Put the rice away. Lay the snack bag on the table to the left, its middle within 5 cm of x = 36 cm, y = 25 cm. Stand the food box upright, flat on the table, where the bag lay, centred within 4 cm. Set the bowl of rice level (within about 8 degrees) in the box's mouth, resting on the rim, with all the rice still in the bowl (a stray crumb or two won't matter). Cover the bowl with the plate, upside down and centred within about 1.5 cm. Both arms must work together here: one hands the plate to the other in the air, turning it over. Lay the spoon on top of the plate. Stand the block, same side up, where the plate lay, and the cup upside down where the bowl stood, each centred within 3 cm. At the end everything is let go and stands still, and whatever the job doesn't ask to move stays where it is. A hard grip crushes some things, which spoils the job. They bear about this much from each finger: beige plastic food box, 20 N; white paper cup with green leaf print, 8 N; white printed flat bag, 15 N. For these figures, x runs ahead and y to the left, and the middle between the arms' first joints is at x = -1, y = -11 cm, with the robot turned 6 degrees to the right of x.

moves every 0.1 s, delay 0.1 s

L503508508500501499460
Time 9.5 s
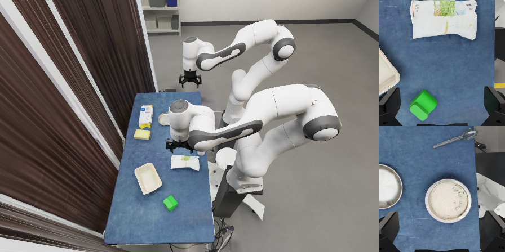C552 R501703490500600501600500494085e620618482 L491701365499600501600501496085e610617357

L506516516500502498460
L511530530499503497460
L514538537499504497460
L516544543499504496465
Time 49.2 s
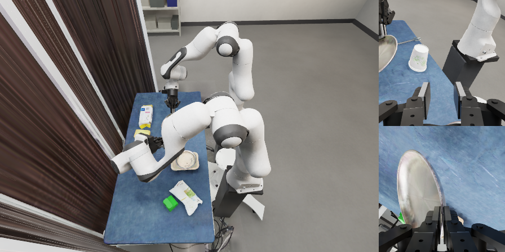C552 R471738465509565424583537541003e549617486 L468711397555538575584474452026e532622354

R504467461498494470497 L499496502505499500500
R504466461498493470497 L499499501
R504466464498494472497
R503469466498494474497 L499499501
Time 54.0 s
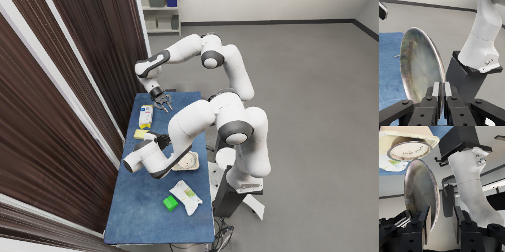C552 R469713449560539430580481557024e531628481 L478715402553534578584471455004e536619355

R528531537503486521500 L512518480493485474497
R531531538503485523500 L513521477492483470497
R531532541504484523500 L513520474494482468497
R530533541504483522500 L512519475496482469497
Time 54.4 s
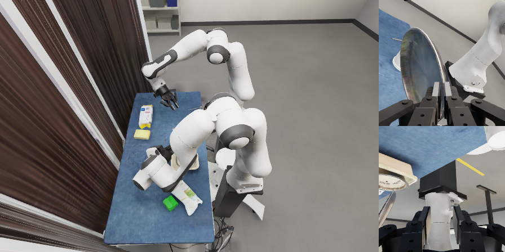C552 R480726468557563447566504575024e541622483 L484723391544522587569430483004e534622350

R531533540504481520500 L513520477499482468497
R530533541504480519500 L513521476501482468497
R529533541505478517500 L512519476504482469497
R529532541506478516500 L511518477504483471497
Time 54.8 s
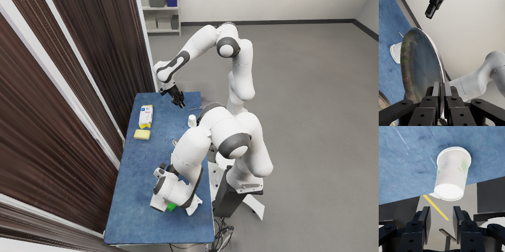C552 R492740486550580468537514592024e553615485 L490732381525504597531405496004e529626342

R529532541506477514500 L509514482504486476497
R530532541506476514500 L507512486504489481497
R528531540507477512500 L503507491503493487497
R526529538507478511500 L502506494502495492497
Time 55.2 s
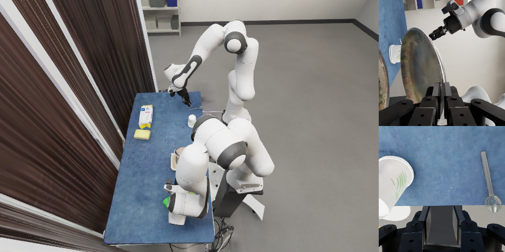C552 R504753503540591492500509600024e561612489 L493737374507494600503400494004e525631336

R521523531506482508500 L501502498501498496497
R517519526505486507500
R510511517503490505500
R507507511502493503500
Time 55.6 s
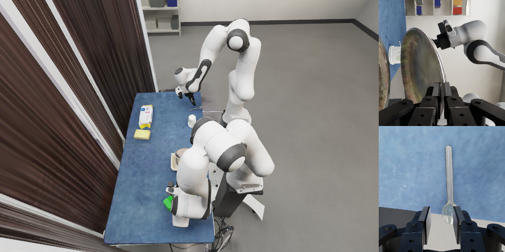C552 R511762514531595506477501597024e565612491 L493738373505494600500400494004e525632335

R503502505501497501500
hold
hold
hold
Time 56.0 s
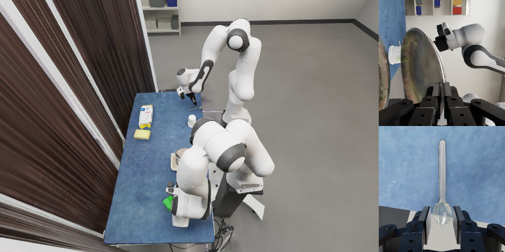C552 R512762515530595508475500597024e565612491 L493738373505493600499400493004e524633334

hold
L500506500
L500512499
L501514499
L501511500
L500505500
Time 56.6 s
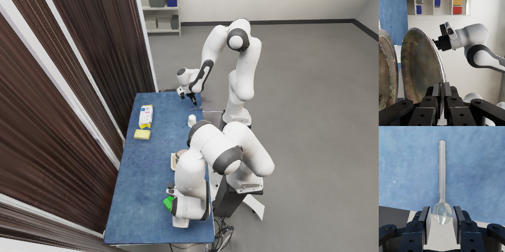C552 R512762515530595508475500597024e566612491 L494742373505493600499400493004e522635333

hold
L500500499500500500514
L500501498500500500510
L500501498500500500508
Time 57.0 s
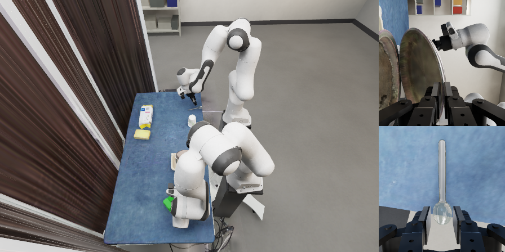C552 R512762515530595508475500597024e566612491 L494743373505493600499400493015e521636333

L500500498
L500500498496500501509
L500501497492500501509
L500508495490500500506
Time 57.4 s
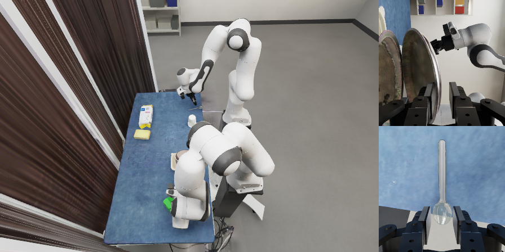C552 R512762515530595508475500597024e566612491 L493744372506498600500400498023e522635333

L501515495490500500500
L501521495490500501505
L501517496490500501505
L501514497490500500500
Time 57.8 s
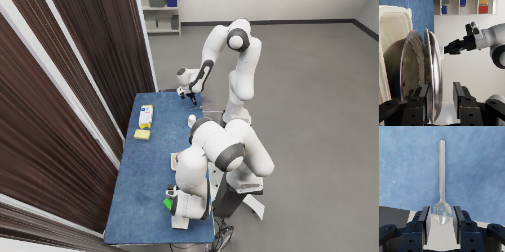C552 R512762515530595508475500597024e566612491 L493751370506513599501401513028e524632336

L501514498488500500500
L501511500488500501507
L501507501488500501507
L501502503485499501510
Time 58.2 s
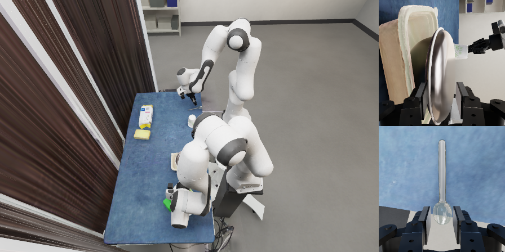C552 R512762515530595508475500597024e566612491 L493756369506529596502404529034e529627341

L501501504482499501506
L501498509478499501510
L501499511477499501506
L502500512477499501511
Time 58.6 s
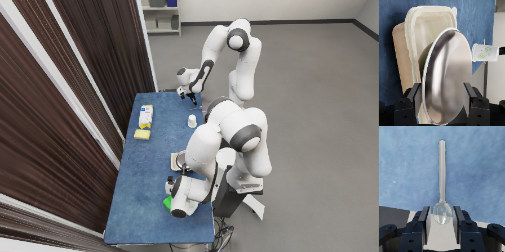C552 R512762515530595508475500597024e566612491 L493756371505552585503415552045e539619348

L503501513478500501508
L502503509479500501505
L501503506481500501500
L501502502490499501500
